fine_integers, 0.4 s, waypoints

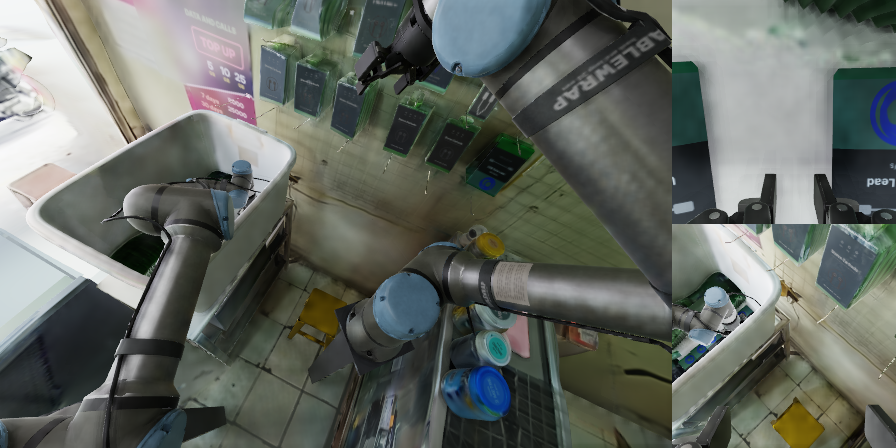R 370 -353 435, 48 3 -88, 2 -100 -2, 88. L 724 -100 -361, -1 -1 -100, 70 -71 0, 28. Camera -59 -40 663, 49 -36 -80, -37 -91 19
36953,-35281,43528,-30235,-316,-7705,8758,72353,-10001,-36056,29019,11946,-119,2797

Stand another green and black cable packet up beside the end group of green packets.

36951,-35285,43531,-30232,-316,-7712,8754,72334,-10021,-36234,29030,11947,-142,2825
